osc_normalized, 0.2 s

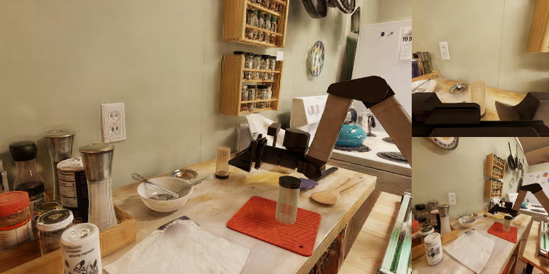R 525 104 67, 94 32 8, 33 -95 0, 74. Camera 59 759 336, 66 -71 -23, -73 -68 3

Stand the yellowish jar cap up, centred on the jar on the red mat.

[0.087, 0.023, -0.020, 0.005, -0.012, -0.018, -1.00]
